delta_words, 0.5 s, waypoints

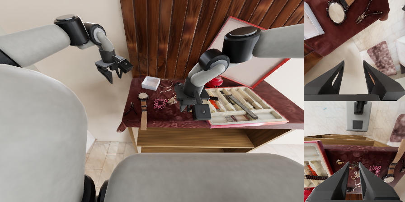R 131 309 257, -1 100 -1, -100 -1 -3, 24. L -171 275 414, 0 100 1, -56 1 -83, 51. Base. Camera 374, 0 72 70, 100 -1 0

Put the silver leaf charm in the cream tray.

R right 131 down 1 near 6 ccw 2 close 3 L right 0 close 1
